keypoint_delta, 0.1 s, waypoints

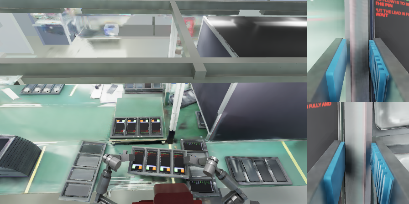R 265 1136 476, -30 90 31, 94 34 -7, 22. L -147 1135 509, 34 86 39, 94 -34 -8, 19. Camera 1220, 1 72 69, 100 -2 0

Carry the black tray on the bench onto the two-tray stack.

R513500495518507497478493501 L512500502484506500519493497
